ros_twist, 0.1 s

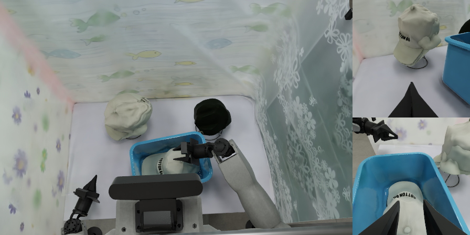R 358 -49 237, 4 86 -51, 100 -2 4, 35. L 290 299 155, 94 -33 -11, -33 -94 -1, 0. Camera 70 -33 1408, 36 -2 -93, -4 -100 0

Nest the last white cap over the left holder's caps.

right_twist: {linear: {x: -0.011, y: -0.025, z: -0.018}, angular: {x: 0.07, y: 0.10, z: 0.06}}
right_gripper: {position: 0.036}
left_twist: {linear: {x: 0.000, y: 0.000, z: 0.000}, angular: {x: 0.00, y: 0.00, z: 0.00}}
left_gripper: {position: 0.000}
